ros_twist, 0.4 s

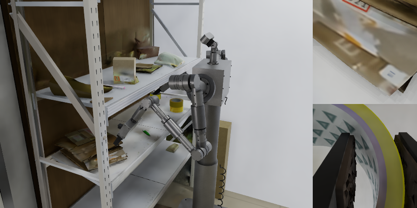R 526 -459 143, 73 24 -64, 32 -95 1, 18. L 366 444 158, 57 -1 -82, 2 -100 3, 78. Camera -350 1654 881, 35 -87 -34, -93 -38 0

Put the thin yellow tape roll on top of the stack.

right_twist: {linear: {x: -0.014, y: -0.003, z: 0.001}, angular: {x: 0.00, y: 0.00, z: 0.00}}
right_gripper: {position: 0.009}
left_twist: {linear: {x: 0.000, y: 0.000, z: 0.000}, angular: {x: 0.00, y: 0.00, z: 0.00}}
left_gripper: {position: 0.078}
